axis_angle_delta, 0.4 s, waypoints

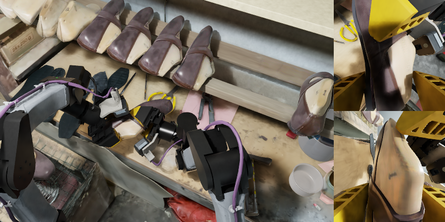R 379 128 114, 18 98 1, -15 2 99, 80. L 335 175 115, 21 -57 -79, -89 -45 9, 85. Camera -78 -79 814, 59 14 -80, 24 -97 1

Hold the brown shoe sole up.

right position: 0.0 0.0 -0.6; rotation: 0.47 0.88 0.01 0.3; gripper: 9.3
left position: 0.0 0.0 0.1; rotation: 0.99 0.16 0.04 0.2; gripper: 4.4
